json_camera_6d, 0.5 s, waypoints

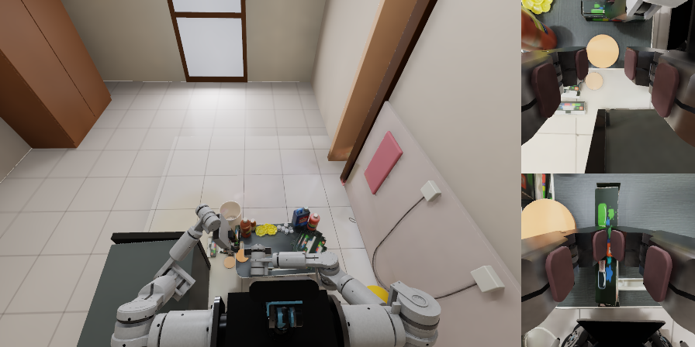R -23 543 1508, -2 41 91, 100 -1 3, 19. L -157 446 1396, 26 61 75, 6 76 -64, 57. Camera 1549, 2 -65 -76
{"right": {"position": [-0.023, 0.543, 1.508], "rotation": [-0.021, -0.914, 0.406, 1.000, -0.011, 0.027], "gripper": 0.019}, "left": {"position": [-0.157, 0.446, 1.396], "rotation": [0.964, -0.209, -0.162, 0.057, 0.762, -0.645], "gripper": 0.057}}

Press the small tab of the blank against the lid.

{"right": {"position": [-0.022, 0.544, 1.509], "rotation": [-0.026, -0.914, 0.405, 0.999, -0.015, 0.030], "gripper": 0.019}, "left": {"position": [-0.156, 0.449, 1.396], "rotation": [0.964, -0.211, -0.164, 0.056, 0.759, -0.649], "gripper": 0.057}}
